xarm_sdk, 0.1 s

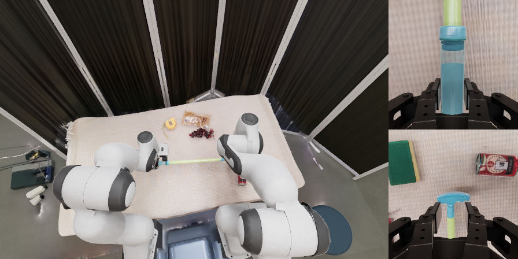R 348 -287 194, 0 0 -100, -100 1 0, 29. L 361 157 70, -1 0 -100, -100 2 1, 26. Camera -93 -36 1256, 49 -3 -87, -7 -100 -1
right.set_servo_cartesian([348.0, -286.8, 194.4, -179.8, 0.1, -90.8])
right.set_gripper_position(293)
left.set_servo_cartesian([361.4, 156.8, 70.0, 179.6, -0.2, -90.9])
left.set_gripper_position(259)

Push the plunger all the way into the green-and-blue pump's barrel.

right.set_servo_cartesian([352.9, -292.8, 173.8, -179.8, -0.1, -90.7])
right.set_gripper_position(295)
left.set_servo_cartesian([362.0, 154.0, 69.0, 179.4, -0.2, -90.7])
left.set_gripper_position(2)
